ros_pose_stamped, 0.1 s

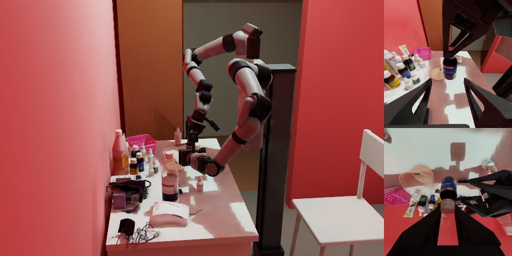R 282 103 186, 39 5 -92, -13 99 0, 27. L 279 157 139, 4 -99 -16, -100 -5 1, 68. Camera 425 1803 857, -9 -94 -34, -100 9 0
right_pose: {position: {x: 0.2816, y: 0.1029, z: 0.1858}, orientation: {x: -0.064, y: 0.978, z: 0.011, w: 0.200}}
right_gripper: {position: 0.0270}
left_pose: {position: {x: 0.2794, y: 0.1572, z: 0.1389}, orientation: {x: 0.552, y: -0.525, z: 0.467, w: 0.449}}
left_gripper: {position: 0.0684}

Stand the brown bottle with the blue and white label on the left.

right_gripper: {position: 0.0160}
left_pose: {position: {x: 0.2776, y: 0.1339, z: 0.1397}, orientation: {x: 0.552, y: -0.524, z: 0.468, w: 0.449}}
left_gripper: {position: 0.0683}
